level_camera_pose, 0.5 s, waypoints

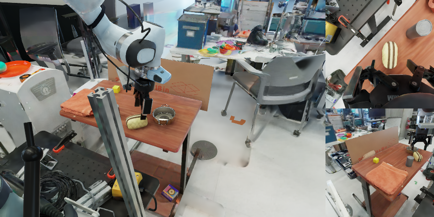R -105 505 657, -23 97 -8, -34 0 94, 87. Camera 571, -1 59 80, 100 2 0
R474626414477597492466500594087

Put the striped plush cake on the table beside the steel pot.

R472613413476597492466500594087
